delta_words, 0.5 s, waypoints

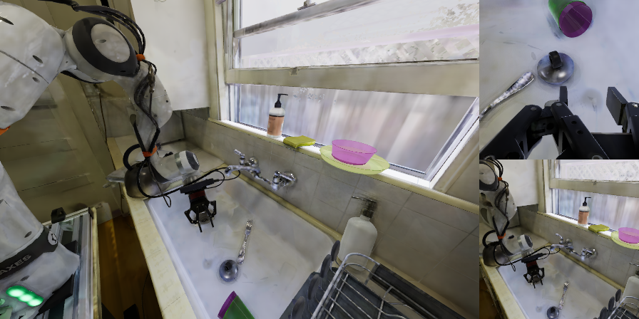R -129 542 428, 38 62 -69, -90 8 -43, 45. Camera 500, 1 46 89, 100 -1 0

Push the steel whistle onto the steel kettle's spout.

R right 61 down 60 near 54 tipnear 10 ccw 8 close 1
